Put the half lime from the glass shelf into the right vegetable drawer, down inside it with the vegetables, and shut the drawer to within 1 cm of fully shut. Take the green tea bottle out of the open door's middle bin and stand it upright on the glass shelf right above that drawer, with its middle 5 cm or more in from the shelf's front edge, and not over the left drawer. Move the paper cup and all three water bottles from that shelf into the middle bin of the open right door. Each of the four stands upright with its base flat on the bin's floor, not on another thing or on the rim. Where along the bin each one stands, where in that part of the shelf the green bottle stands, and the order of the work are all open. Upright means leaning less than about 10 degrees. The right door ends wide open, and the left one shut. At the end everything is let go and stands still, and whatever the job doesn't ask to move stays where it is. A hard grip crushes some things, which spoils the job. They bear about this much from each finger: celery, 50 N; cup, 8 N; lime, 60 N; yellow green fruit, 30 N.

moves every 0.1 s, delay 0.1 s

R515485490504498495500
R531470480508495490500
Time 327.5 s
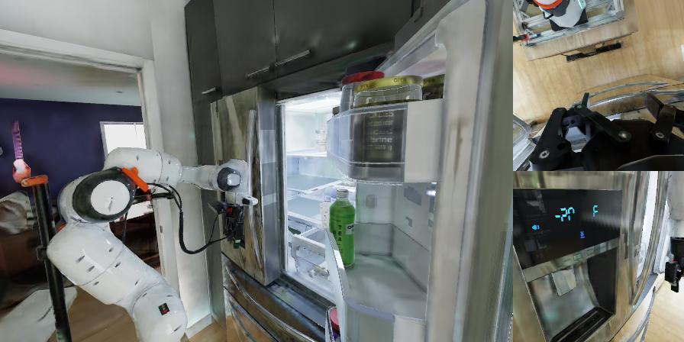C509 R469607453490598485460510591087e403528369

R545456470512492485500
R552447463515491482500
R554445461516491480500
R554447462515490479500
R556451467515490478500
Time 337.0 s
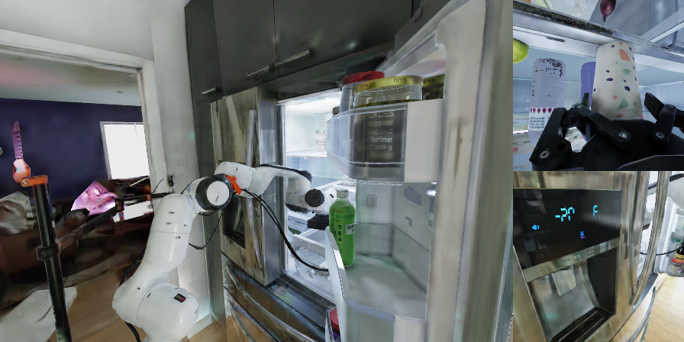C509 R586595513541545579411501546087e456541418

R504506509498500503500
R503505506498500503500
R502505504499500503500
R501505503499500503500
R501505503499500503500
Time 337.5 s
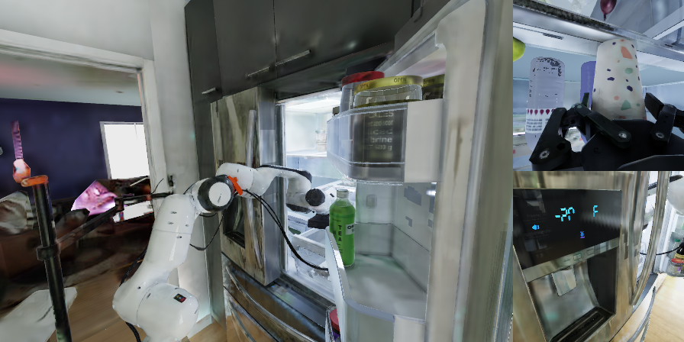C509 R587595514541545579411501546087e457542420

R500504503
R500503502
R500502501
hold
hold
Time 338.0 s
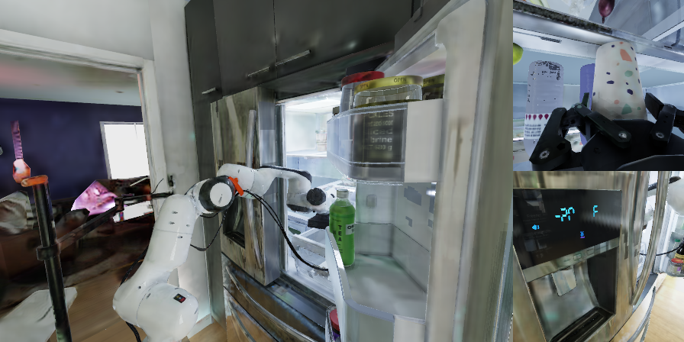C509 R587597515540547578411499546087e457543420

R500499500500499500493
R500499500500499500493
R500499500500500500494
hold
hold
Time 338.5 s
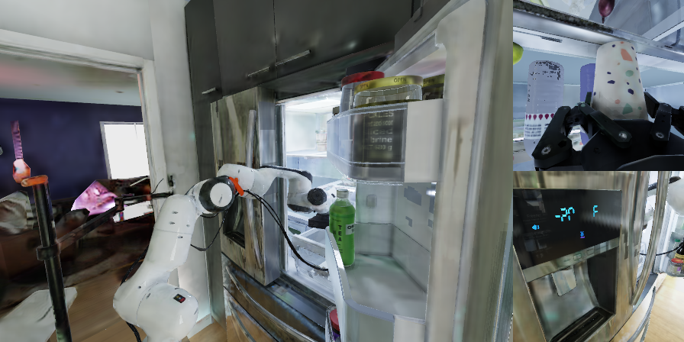C509 R587596515540547579411499545080e457543420

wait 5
R500492500
R500485500
R499478499
R499474498
R499479497
R499486496
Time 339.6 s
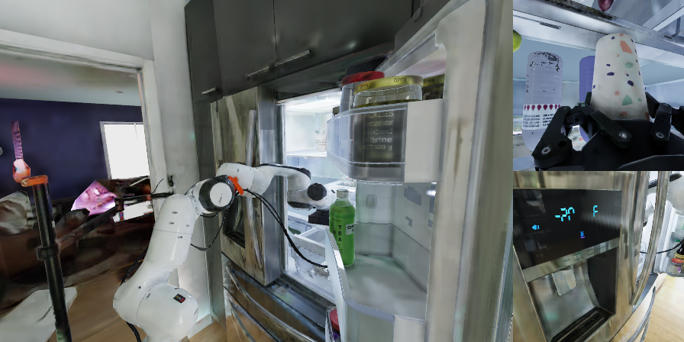C509 R588591516540547579411500545080e457543420

R498493495
R498497495
R498498495
R498498496
R497498497
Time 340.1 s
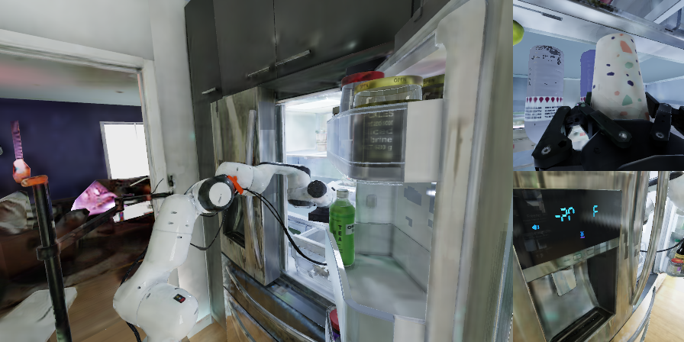C509 R588589515540547578411500546080e457542419

R496499498
R495500499
R495501500
R497502500
R498501500
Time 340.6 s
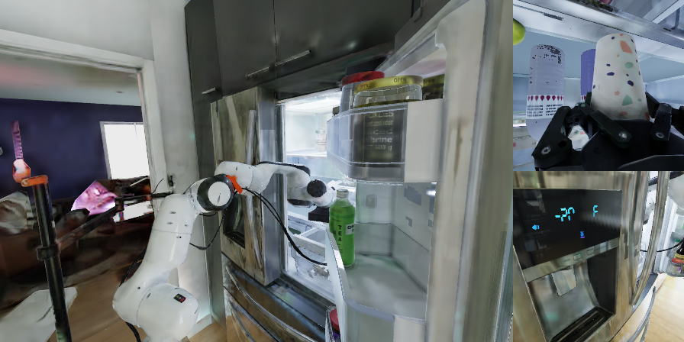C509 R587589515540547579411499546080e456542419

hold
hold
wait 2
R492497489
R483494477
R483494477
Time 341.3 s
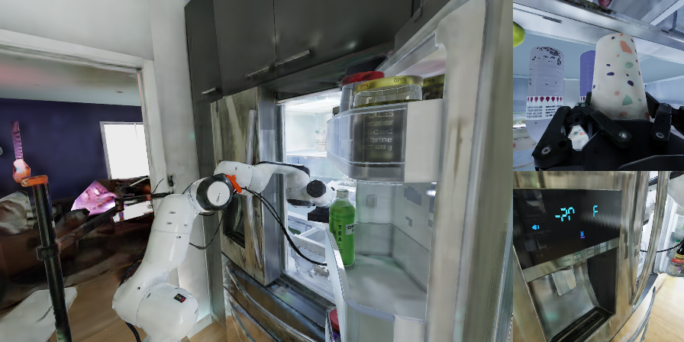C509 R586589514540548578411499546080e456541418

R477490471
R473489467
R477492472499499497500
R474489469499499497500
R473487466
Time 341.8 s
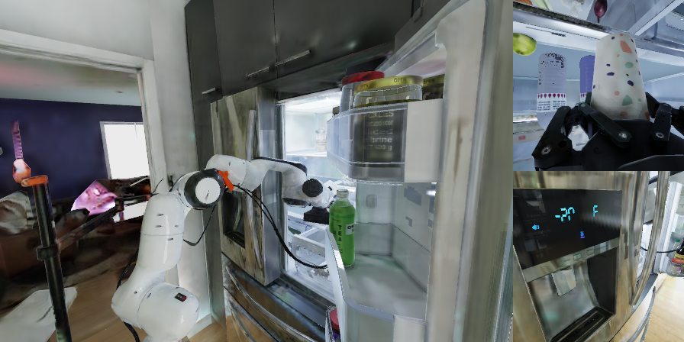C509 R579585504539548579411497546080e450533407

R476488468
R475484466499501498500
R474481463
R474480464
R470472458500504499500
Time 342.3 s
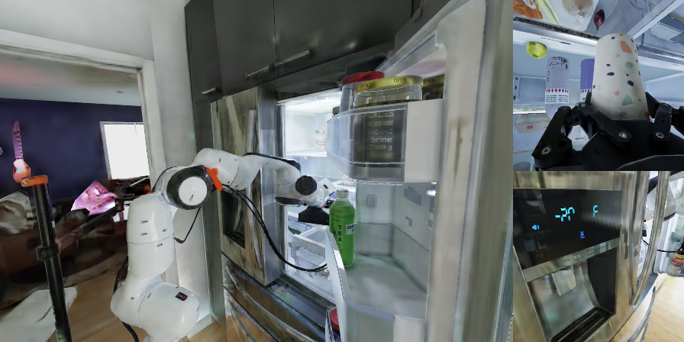C509 R571581492540549578411500546080e443528392

R467465451500505500500
R463458446499506500500
R460453443500506500500
R464457444501507500500
R468463448501507500500
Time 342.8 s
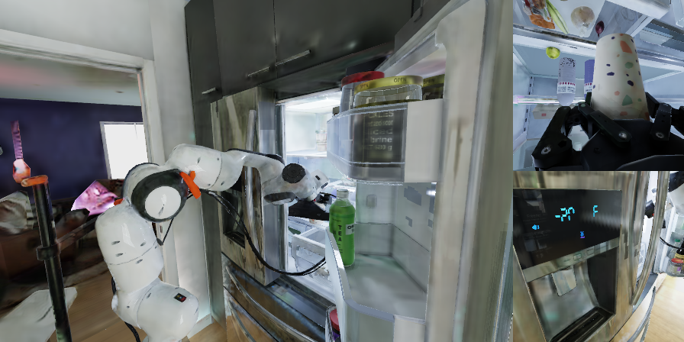C509 R559568475543552574414500550080e432526372

R473470452500508500500
R482481466500506500500
R484483468500506500500
R486483466499507500500
R486481460499508500500
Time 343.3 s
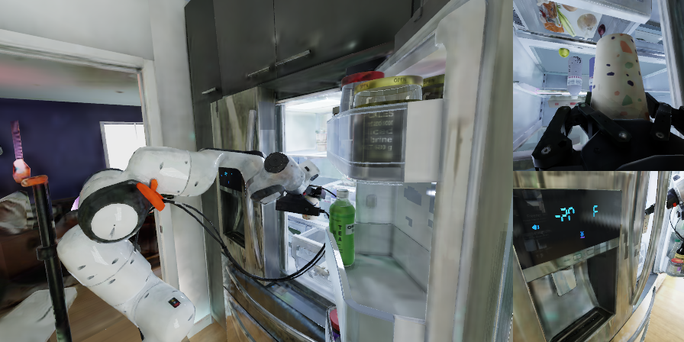C509 R551560462547551572417500555080e420527359

R489483468499507500500
R488482465500507500500
R487482462500508500500
R486481457500509500500
R489484466500508500500
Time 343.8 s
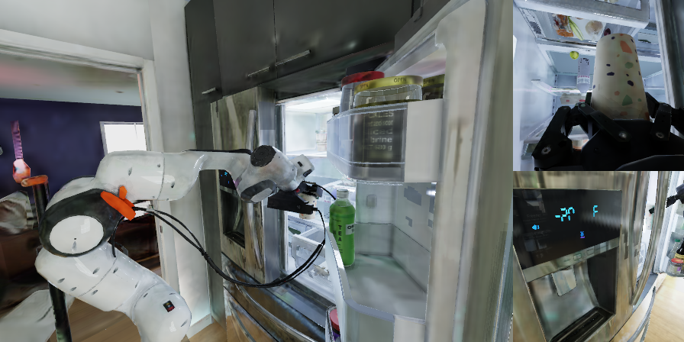C509 R545554449553552567421500562080e407531354

R488484464500509500500
R488484462500510500500
R488483457500511500500
R491485465500509500500
R490485463500509499500
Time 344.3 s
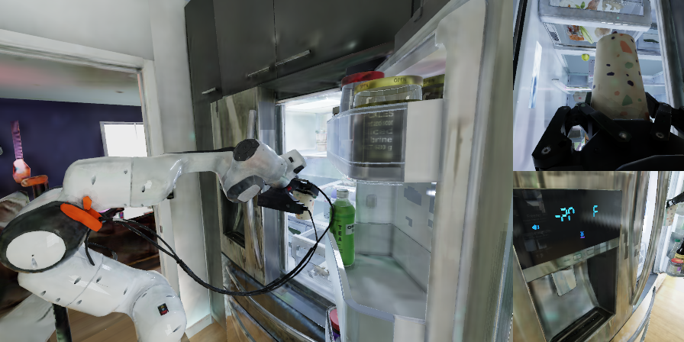C509 R540550437558551563427500568080e396535352

R490485461500510499500
R489484456500512499500
R492486465500510500500
R491485463501511500500
R490485461501511499500
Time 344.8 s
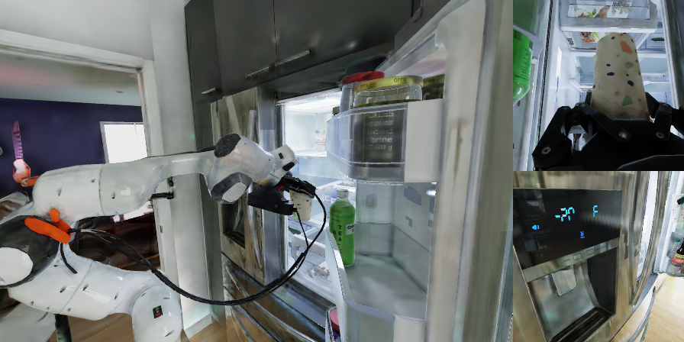C509 R536546424565550557433501574080e385541352

R490483455500513499500
R492486464500510499500
R490485463500511499500
R490484461500511499500
R489483456500513500500
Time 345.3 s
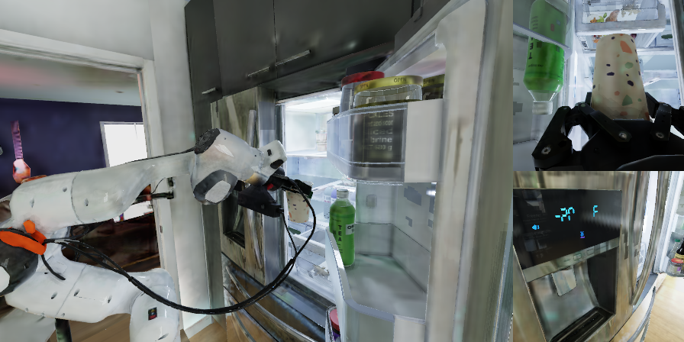C509 R531542410571549550442501582080e375547354

R492485464500511500500
R493485462501511499500
R494484460501512499500
R494483454501513499500
R496486462500511500500
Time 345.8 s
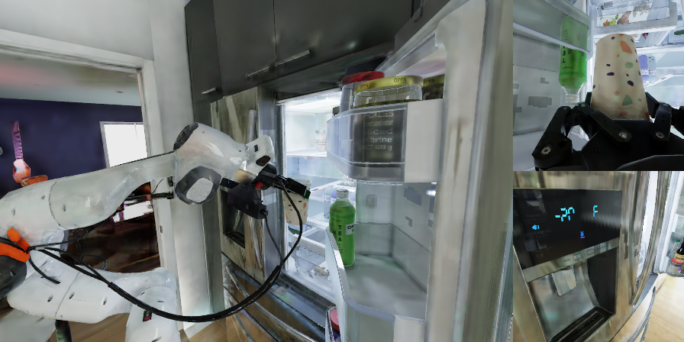C509 R528538398577548543451500587080e369551358

R501486459500512500500
R507486456501513500500
R512485451501514500500
R520485448501515500500
R527484449500516499500
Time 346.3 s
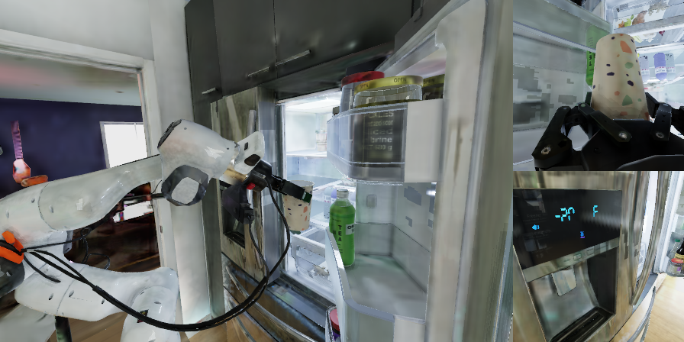C509 R527537384582547533462500593080e366553363

R533485451500516499500
R541486454500516499500
R546488455500516500500
R548489457500515500500
R550489457500515500500
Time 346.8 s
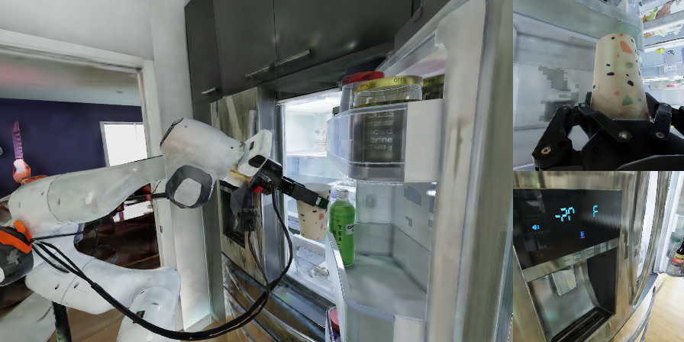C509 R536536369586547519478500598080e370547368

R551489456500515500500
R549489457499515499500
R546499458499515499500
R543509460499515499500
R535511467500513499500
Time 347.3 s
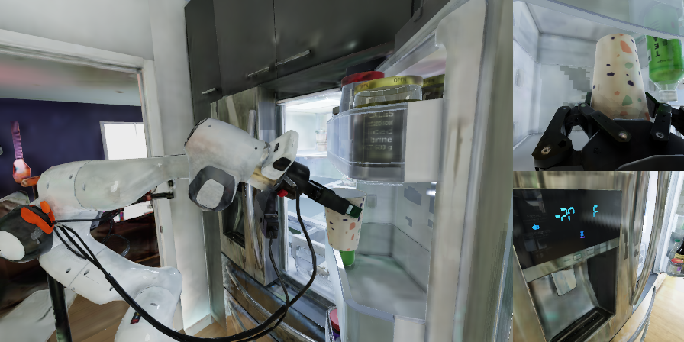C509 R549538358588547507492500600080e380538372

R528519472500512499500
R522527477499511499500
R516525481499509499500
R516529482499509499500
R518531481499509499500
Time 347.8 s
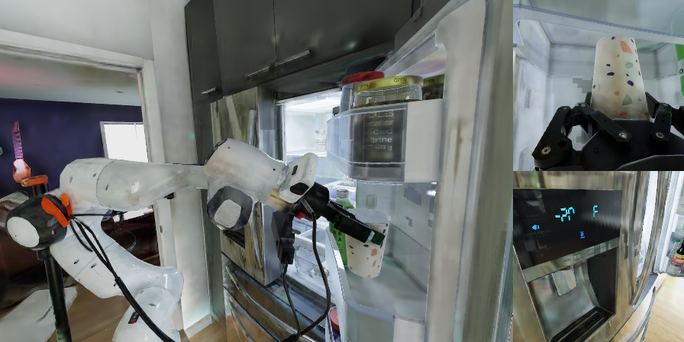C509 R555550352588548500501499600080e387534374

R516524482499509498500
R526520481499508499500
R532513480499508498500
R531506481499507498500
R533503481499506499500
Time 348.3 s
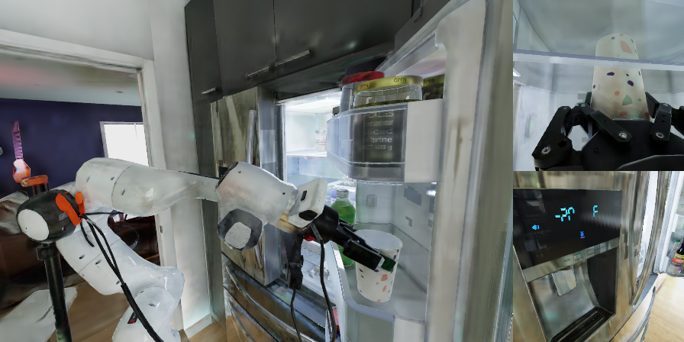C509 R560559349588548495506500600080e392532375

R533499482500505499500
R533496483500505498500
R531494483500505498500
R526497485500504498500
R522498487501503498500
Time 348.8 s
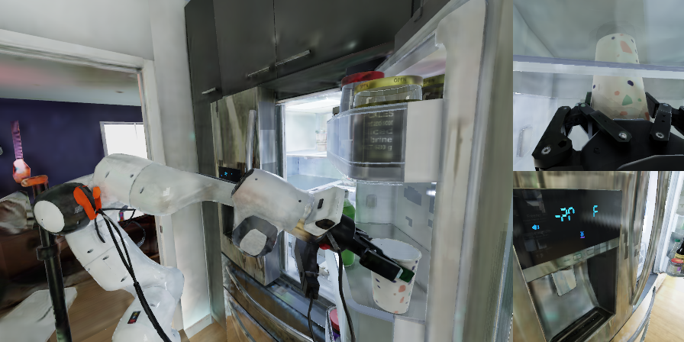C509 R567563347587549492509501600080e401528375

R518500489501503498500
R515500490501503498500
R514500490501503498500
R513500490501503497500
R512499491501502497500
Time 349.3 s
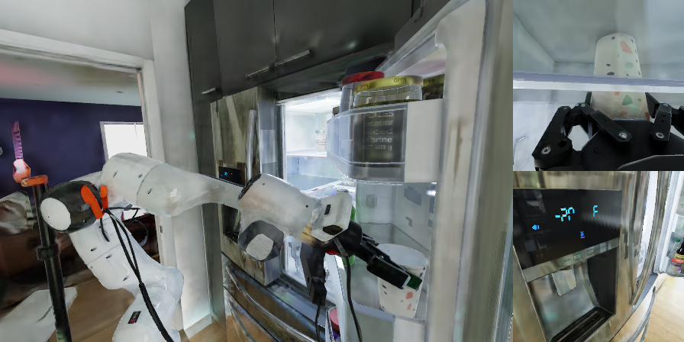C509 R569566346587549491510501600080e404527374

R511497491501502497500
R509496491501502498500
R508496492
R508496492
R508496492
R508496492
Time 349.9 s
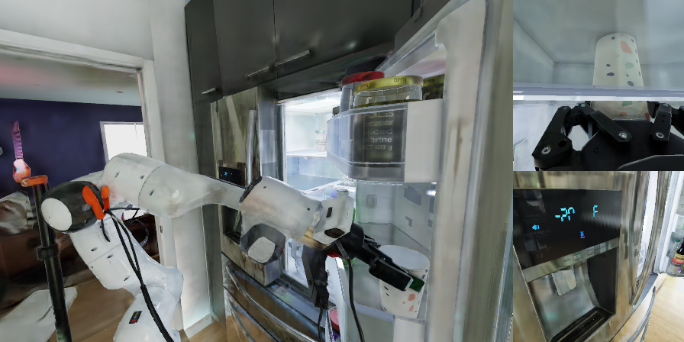C509 R570566345587548491511500599080e405527374

R507496493
R506496495
R504497497
R502498498
hold
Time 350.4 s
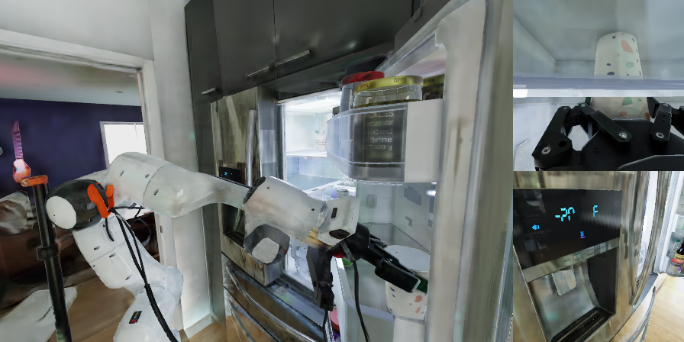C509 R572565344588547490512499599080e407527374

hold
R498500500
R498500500
R498500500
R498500500
R498500500
R498500500
R498500500
R498500500
R498500500500500500507
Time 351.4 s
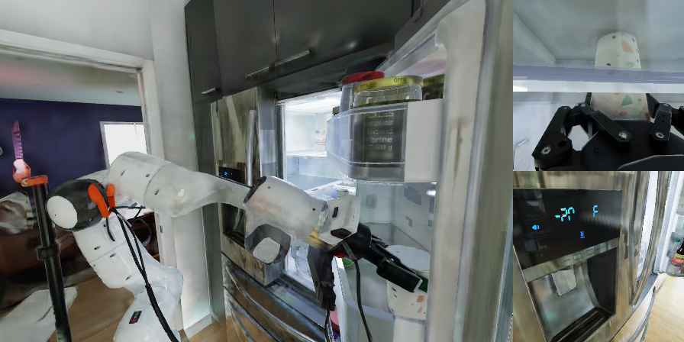C509 R572565344588547490512500599080e408527374

R498500500500500500507
R498500501500500500506
R498501501
R498501501
R498502501
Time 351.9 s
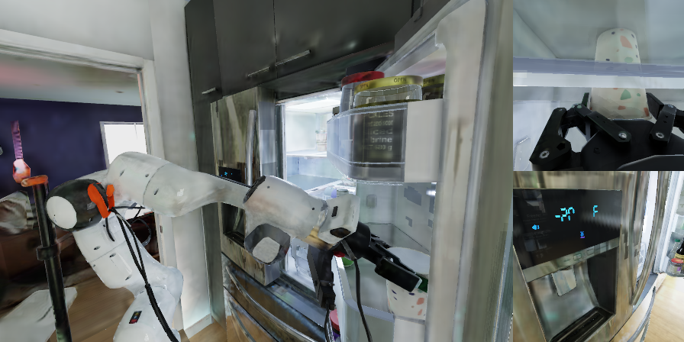C509 R572565344588547490512500599087e408527374

R499502501
hold
hold
hold
R486493502
R473487503
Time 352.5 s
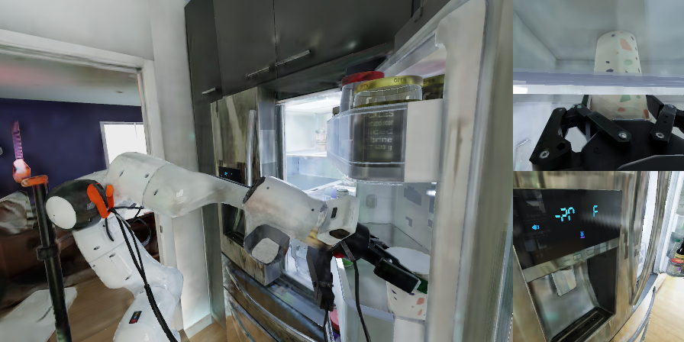C509 R572565344588547490512500599087e406527374

R472487504
R464485506
R458485507
R465489506
R462488506
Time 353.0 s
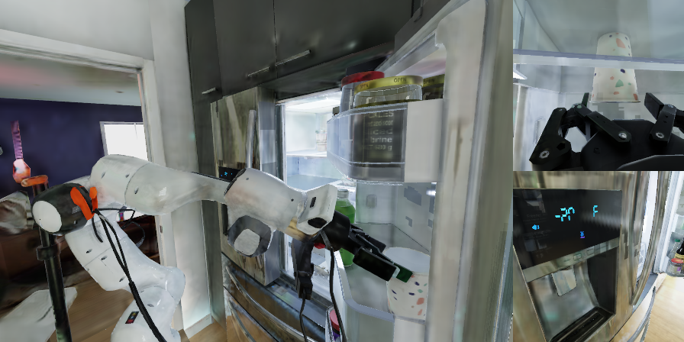C509 R562559345588546490512500599087e396530377

R460487507
R467490505
R467487513501498500500
R467485521502496499500
R470486524502495499500
